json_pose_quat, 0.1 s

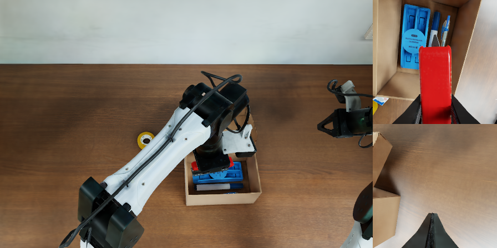R 431 -361 144, 32 48 -82, 20 -88 -43, 1. L 307 -54 180, -7 -13 -99, -97 -23 10, 23. Camera 35 17 868, 49 -2 -87, -1 -100 2
{"right": {"position": [0.431, -0.361, 0.144], "rotation": [0.239, -0.952, -0.060, -0.183], "gripper": 0.001}, "left": {"position": [0.307, -0.054, 0.180], "rotation": [0.073, 0.783, -0.618, 0.012], "gripper": 0.023}}

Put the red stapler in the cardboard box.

{"left": {"position": [0.301, -0.071, 0.153], "rotation": [0.080, 0.716, -0.694, -0.016], "gripper": 0.000}}
